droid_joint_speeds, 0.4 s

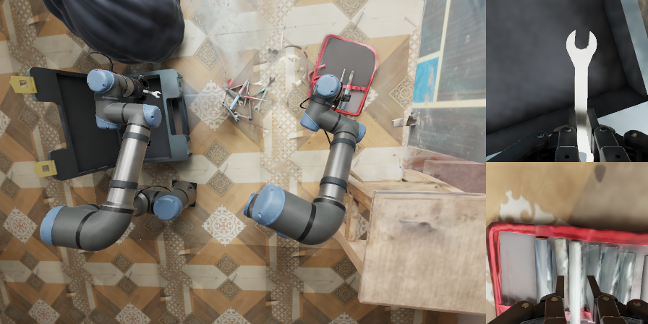R joints 72 -65 106 -135 -110 168, 576 -424 56, -4 -34 -94, 12 93 -34, 22. L joints 91 -80 106 -115 -90 -81, 519 419 145, -2 0 -100, 99 -16 -2, 11. Camera 470 -143 1175, -21 9 -97, 10 -99 -12

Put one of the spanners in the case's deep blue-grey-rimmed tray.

[0.00, 0.00, 0.00, 0.00, 0.00, 0.00, 0.75, 0.04, -0.03, 0.04, -0.03, 0.01, -0.04, 0.99]
